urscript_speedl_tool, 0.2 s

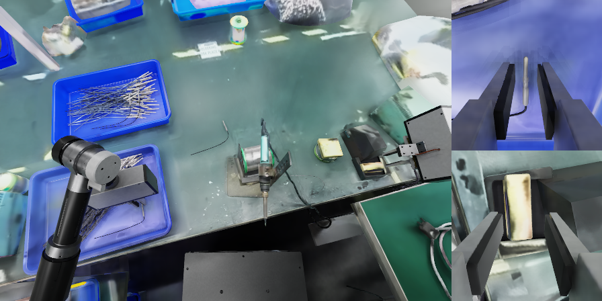R 453 545 203, -17 98 9, -4 -10 99, 24. L -242 613 95, 4 99 -13, 96 0 28, 13. Camera 638, 0 92 39, 100 0 0

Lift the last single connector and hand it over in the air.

speedl(in_tool([0.000, 0.000, 0.000, 0.00, 0.00, 0.00]), a=5) # right
rq_move(180) # right
speedl(in_tool([-0.002, 0.004, 0.033, 0.00, 0.00, 0.00]), a=5) # left
rq_move(217) # left
